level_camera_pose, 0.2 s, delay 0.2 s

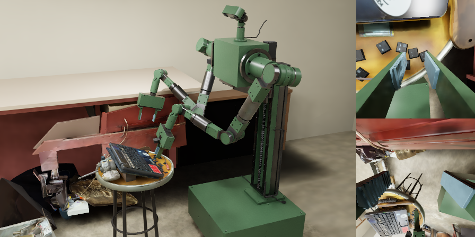R -192 781 2140, -26 96 -10, 89 28 36, 86. L -113 889 1866, -36 93 2, -28 -13 95, 31. Camera 909, 0 34 94, 100 0 0
R452695785474596490589528536086 L472722716464593502472487595031

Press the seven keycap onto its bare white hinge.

L473721715465594499472490596030
